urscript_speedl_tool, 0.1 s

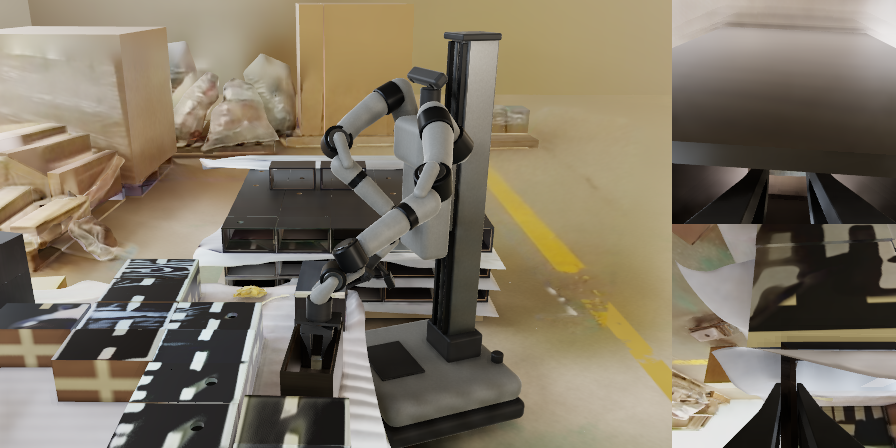R 32 812 1705, -60 80 3, -5 0 -100, 9. L -44 769 1254, -5 100 -7, 100 5 -7, 23. Camera 851, 0 34 94, 100 0 0

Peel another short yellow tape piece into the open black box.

speedl(in_tool([0.000, 0.000, 0.000, 0.00, 0.00, 0.00]), a=5) # right
rq_move(255) # right
speedl(in_tool([0.000, 0.000, 0.000, 0.00, 0.00, 0.00]), a=5) # left
rq_move(200) # left
